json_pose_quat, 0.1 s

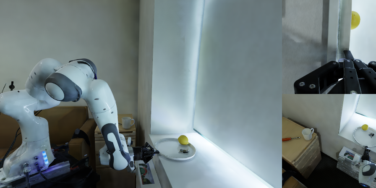R 484 -429 21, 85 -51 -14, 12 -7 99, 1. Camera -217 -832 496, 79 60 -14, 60 -80 0
{"arm": {"position": [0.484, -0.429, 0.021], "rotation": [0.572, 0.657, 0.371, 0.323], "gripper": 0.001}}

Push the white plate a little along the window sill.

{"arm": {"position": [0.479, -0.426, 0.019], "rotation": [0.569, 0.660, 0.372, 0.321], "gripper": 0.000}}
